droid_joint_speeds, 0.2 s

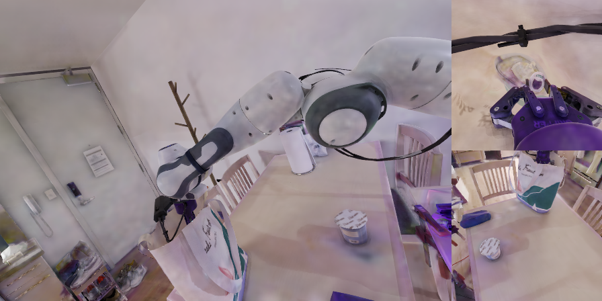R joints 19 55 -17 -58 21 118 131, 800 147 216, 11 10 -99, 77 -64 2, 42. Camera 266 519 620, 56 -79 -24, -81 -46 -37

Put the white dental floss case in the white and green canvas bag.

[-0.03, 0.13, 0.02, 0.07, 0.02, 0.05, -0.02, 0.98]
